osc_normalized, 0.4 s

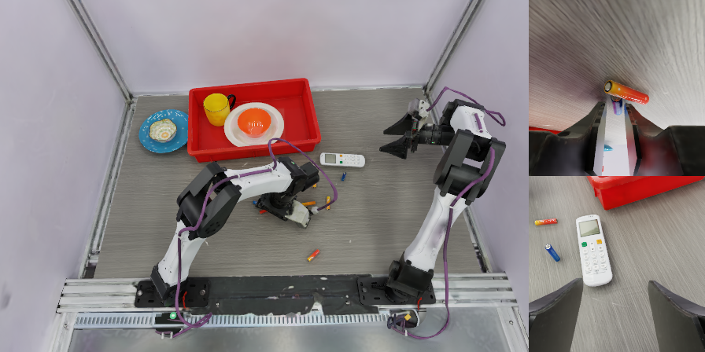R 426 -330 118, 31 92 -24, 95 -32 -1, 65. L 266 56 15, 10 24 -96, -89 45 2, 20. Camera -176 18 947, 50 3 -86, -1 -100 -4

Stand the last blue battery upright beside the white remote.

[0.000, 0.000, 0.000, 0.000, 0.000, 0.000, -0.50, 0.001, -0.001, -0.031, 0.002, 0.001, 0.001, 0.54]
